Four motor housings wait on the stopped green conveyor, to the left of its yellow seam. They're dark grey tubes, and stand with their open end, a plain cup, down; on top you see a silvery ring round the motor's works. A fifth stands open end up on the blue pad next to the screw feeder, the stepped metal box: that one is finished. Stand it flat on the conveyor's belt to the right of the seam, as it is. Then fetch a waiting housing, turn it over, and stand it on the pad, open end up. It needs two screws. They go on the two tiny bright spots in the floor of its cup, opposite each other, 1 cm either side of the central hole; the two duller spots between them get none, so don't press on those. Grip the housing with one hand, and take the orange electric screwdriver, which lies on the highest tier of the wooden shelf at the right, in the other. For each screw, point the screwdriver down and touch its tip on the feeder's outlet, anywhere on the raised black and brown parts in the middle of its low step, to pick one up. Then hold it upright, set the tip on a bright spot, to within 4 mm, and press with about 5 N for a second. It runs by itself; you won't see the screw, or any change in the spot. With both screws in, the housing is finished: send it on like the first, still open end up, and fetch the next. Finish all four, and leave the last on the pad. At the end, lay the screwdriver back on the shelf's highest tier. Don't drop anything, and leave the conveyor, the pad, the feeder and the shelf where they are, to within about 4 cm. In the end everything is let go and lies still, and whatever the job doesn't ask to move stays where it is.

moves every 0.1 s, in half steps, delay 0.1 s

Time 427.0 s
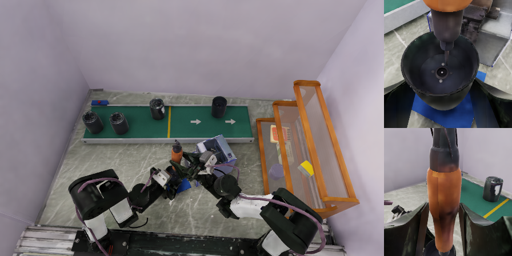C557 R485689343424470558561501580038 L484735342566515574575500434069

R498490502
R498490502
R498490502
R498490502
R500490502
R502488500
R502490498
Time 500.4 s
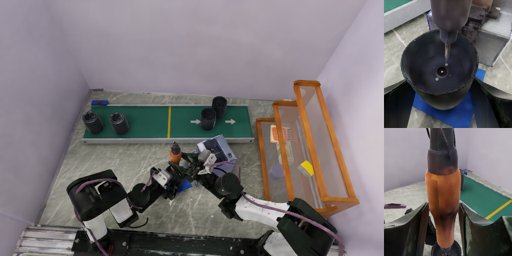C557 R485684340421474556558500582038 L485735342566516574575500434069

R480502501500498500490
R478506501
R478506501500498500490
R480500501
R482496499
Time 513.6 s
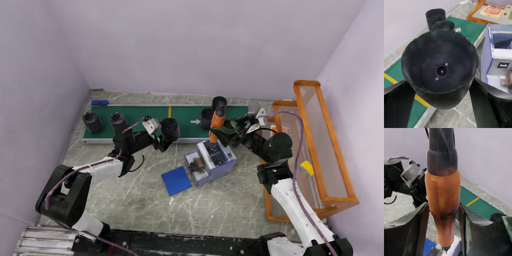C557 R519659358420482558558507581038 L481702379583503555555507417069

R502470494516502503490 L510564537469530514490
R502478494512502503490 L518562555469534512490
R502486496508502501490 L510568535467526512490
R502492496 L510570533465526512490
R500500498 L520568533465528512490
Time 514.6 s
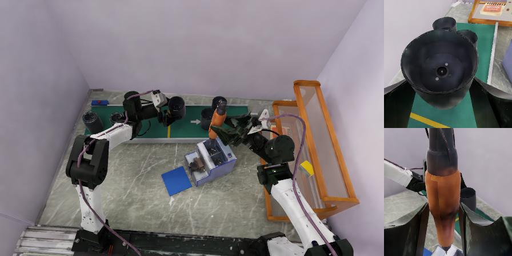C557 R519653357421475556557501582038 L488702406594505534533513407069

R502510504 L537568520461522513490
R500512504 L545580509459518513490
R500512504 L552588503457514513490
R500512504 L561582516461512513490
R500512504 L557600518461508513490
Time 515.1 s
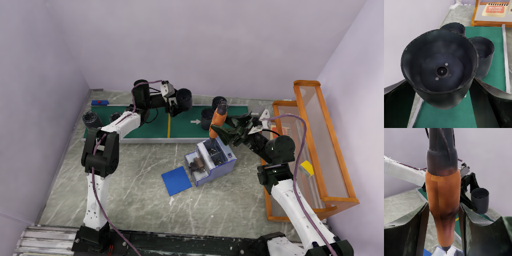C557 R519653357421475556558501581038 L496703417596505527526514404069

R500510502 L545614511459506513490
R500508502 L530618504457502513490
R500508502 L516616497459500513490
R500506502 L507606490459500513490
L505590484463502512490
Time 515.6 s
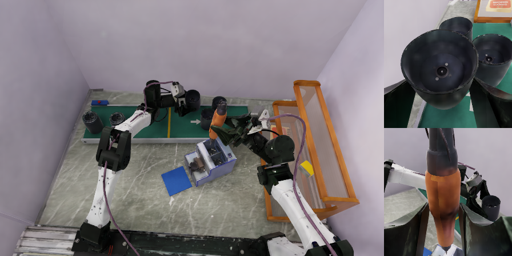C557 R519654357421476557558502581038 L504713423597506524523513404069

L505578482465502510490
L505570482467502510490
L505568480469502510490
L503570478469502510490
L503574478469502510490
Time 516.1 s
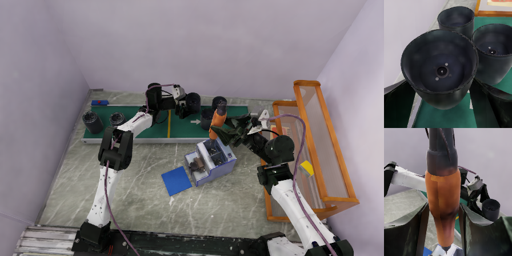C557 R519654357421476557558502581038 L505718424597507525524511404069

L500580476467502510490
L500584476465502510490
L500584474463502510490
L498582472461502511490
L498580472461502513490
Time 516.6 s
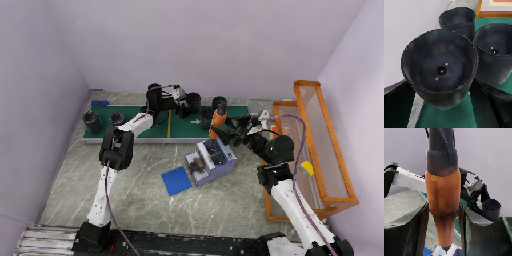C557 R519654357421476557558502581038 L505718424597506525524514404069

L498580470461502513490
L498580470459502513490
L498580470461502513490
L498572474463502512521
L496560476467502510521
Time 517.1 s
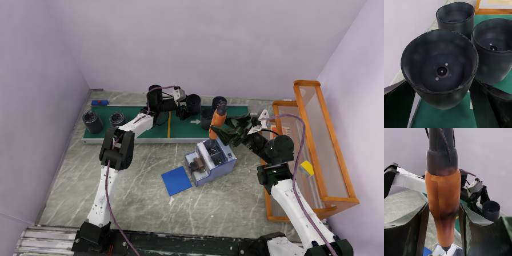C557 R519655357421476557558502581038 L505721423597508524524510403069

L495542482472502508519
L495534484476502508500
L495530486480502507500
L495524488484502505500
L495518492488502505500
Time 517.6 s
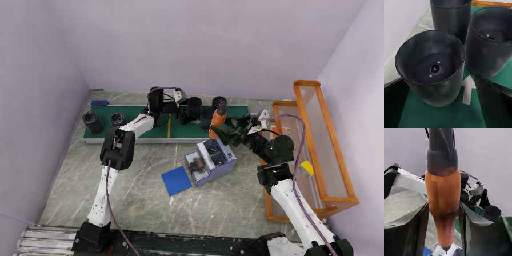C557 R519655357421476557558502581038 L505725422597512523523503403089

L498512494492502503500
L498512494492502503500
L498512494494502502500
L498510494
L498510494
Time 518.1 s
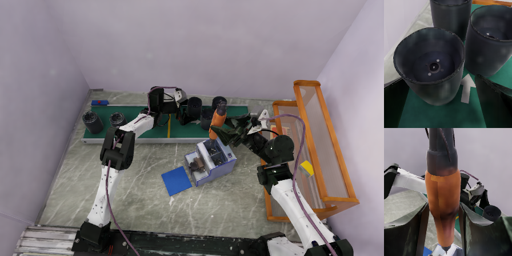C557 R519655357421476557558502581038 L505726421596514523523501403089

L498510494
L500510494
L500508496
L500506496
L500506496
L500506496
L500506496
L502506496
L502506496
L502506496
L500506496
L500506496
L500506496
L490504493496500500500
L479500491494498500500
L457496485490494503500
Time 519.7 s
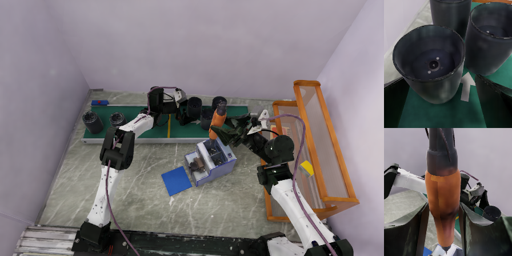C557 R519654357421476557558502581038 L504728421596515523523499403089

L443480484492490503500
L430448478500486500500
L417430479504480500500
L419432487510480499500
L412432496516468499500
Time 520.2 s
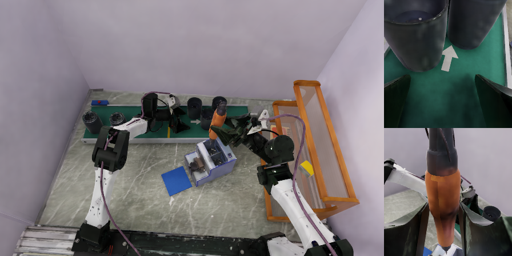C557 R519654357421476557558502581038 L495733411596520521524487404089

L412430498522458501500
L422432499524456502500
L418430505524450504500
L415428511526444504500
L419428515528446504500
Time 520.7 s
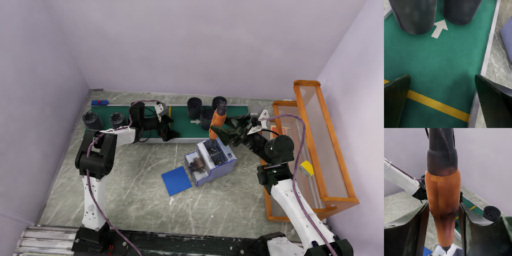C557 R519654357421476557558502581038 L483732401591524533538483409089

L411426514528444504500
L409426516530442506500
L415424517532446506500
L409422512530444506500
L407422512532442506500
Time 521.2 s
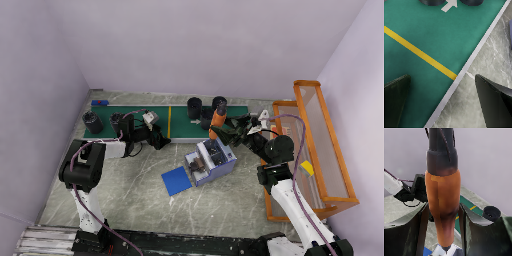C557 R519654357421476557558502581038 L471732392580530552558483420089

L411422514534446506500
L406420510534442506500
L404420510534442506500
L411418512534444506500
L404418508534444506500
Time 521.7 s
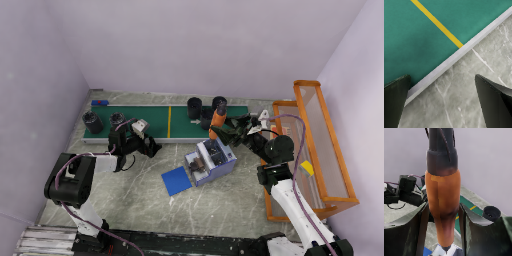C557 R519654357421476557558502581038 L459732383565534568575486435089

L398424504530442506500
L404426506530446506500
L398424506531444508500
L394422507533442508500
L400424506533446508500
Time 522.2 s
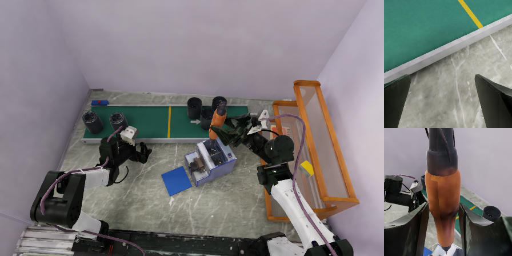C557 R519654357421476557558502581038 L446731376546536581588490454089

L390426511531444508500
L385428515531442510500
L391430519529446510500
L396434537529448510500
L407434556529450510500
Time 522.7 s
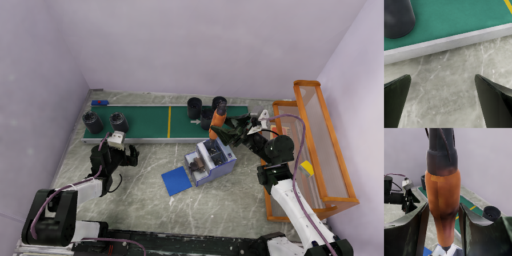C557 R519654357421476557558502581038 L432731372524538589597494476089

L412436566529452510500
L424430569531458510500
L437412578537466508500
L449402581541474507500
L457400581543478507500
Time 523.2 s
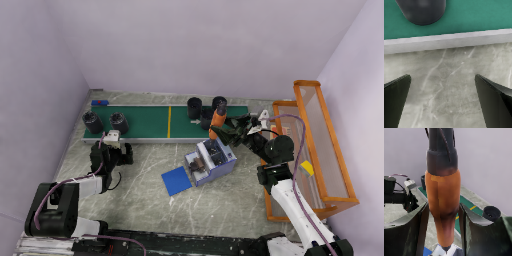C557 R519654357421476557558502581038 L424736374509544589600497491089

L461402579543482507500
L463400575543482507500
L463398575542482505500
L463398575542484505500
L463398573543484507500
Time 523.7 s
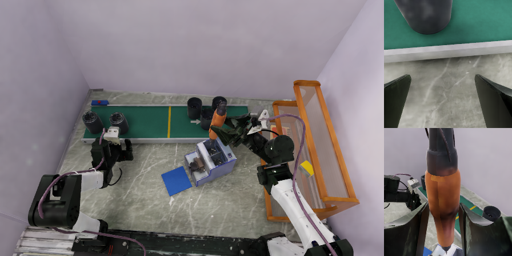C557 R519654357421476557558502581038 L423737378508544590600497493089

L464400566543484507500
L470400560541486507500
L470398556541486507500
L470398556541486507500
L469400554541486507500
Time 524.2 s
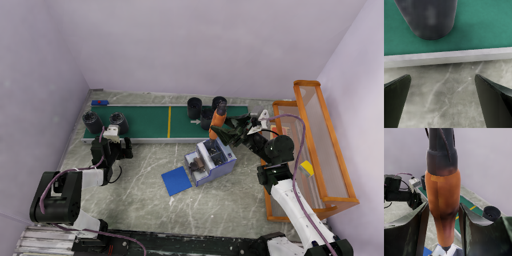C557 R519654357421476557558502581038 L422736380507543590600497494089

L469400554541486507500
L471404550538486506500
L476418540534488506500
L484436525526492504500
L491454517520496503500
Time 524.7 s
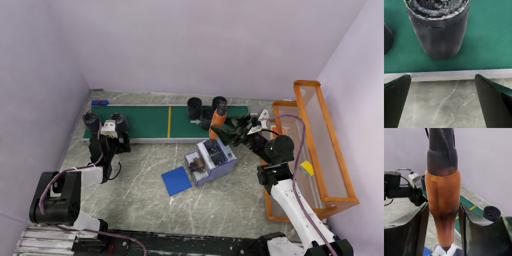C557 R519654357421476557558502581038 L419729386502534594600499499089

L497470510514500501500
L500486506508500501500
L502496502
L504504498
L504510496
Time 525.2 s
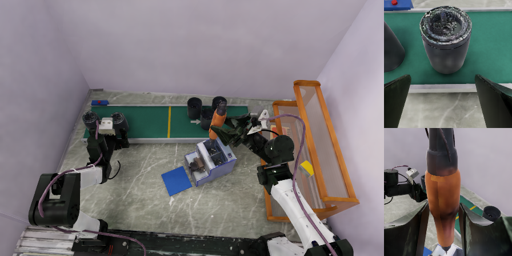C557 R519654357421476557558502581038 L418723388499525597600500501089

L504510496
L504510496
L502510496
L502510496
L500510496
L502510496
L500510496
L503520520
L507528540
L509530552496500498500
L508512560
L510488556506502498500
L509482552508502497500
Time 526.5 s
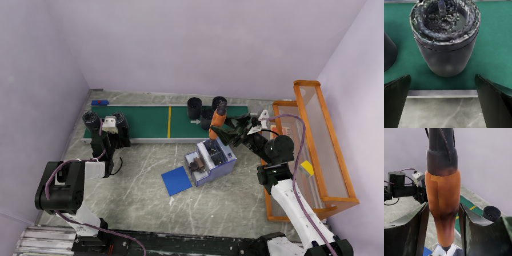C557 R519654357421476557558502581038 L418730392499531595600500501089

L509488544506502498500
L510494531
L510496527
L508494528
L510494531
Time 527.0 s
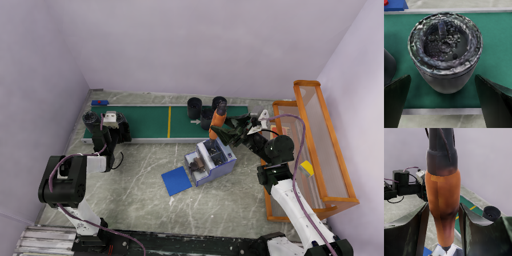C557 R519654357421476557558502581038 L418729398499529596600500501089

L510496531
L510498525
L509498517
L509498513
L509496511
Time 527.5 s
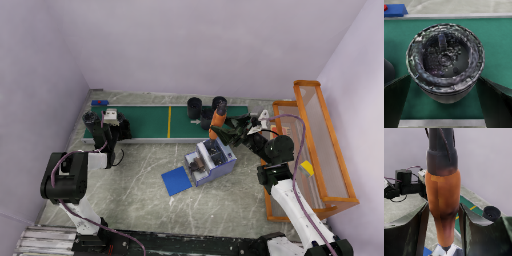C557 R519654357421476557558502581038 L417729402499528596600500501089

L509496511
L509498511
L508498507
L506500504500500498466
L504500502500500498466
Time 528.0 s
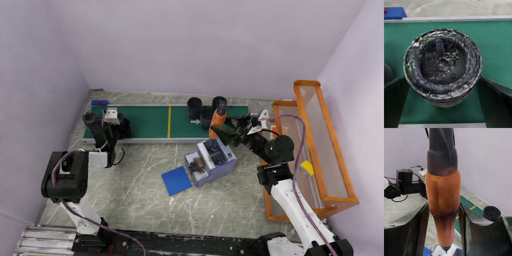C557 R519654357421476557558502581038 L418728403499528596600500501085

L502500500500500498475
L500500500500498498487
L500500500500498498487
L498500500500500498487
hold
hold
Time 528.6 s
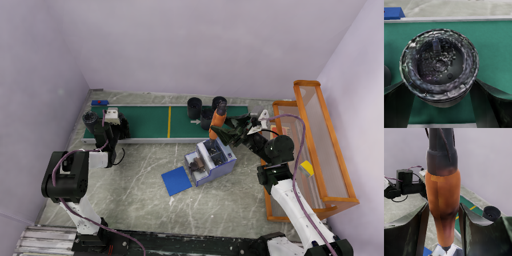C557 R519654357421476557558502581038 L419728403500528596600500500069

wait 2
L498472498
L498444496
L499412482492498499490
L498382468486496497490
L503384446478492493490
L507410425467490492490
L508464431468490494490
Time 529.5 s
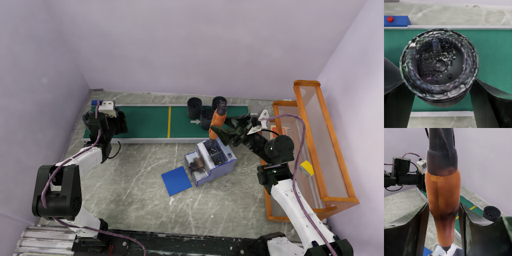C557 R519654357421476557558502581038 L419713400499534594600497502069

L519512417455492493490
L526530410449490493490
L523516424462492494490
L529490424466490494490
L529480422467488492490
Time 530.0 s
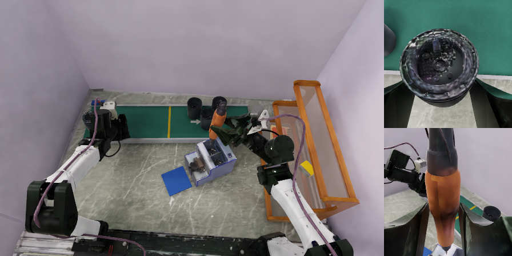C557 R519654357421476557558502581038 L424715386498559581599493507069

L522480436474488496490
L525488426470488494490
L527496418464486494490
L520494431470488496490
L527492426468488494490
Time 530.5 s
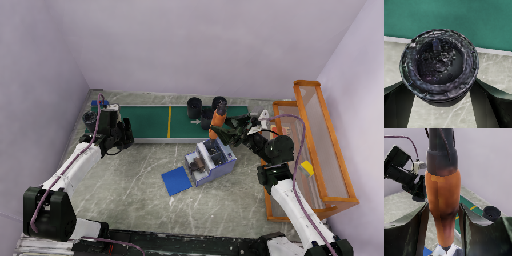C557 R519655357421476557558502581038 L430714375498574567598490515069

L529498418464488494490
L521500428468490496490
L527504422464490494490
L529510416458488495490
L523510428464490496490
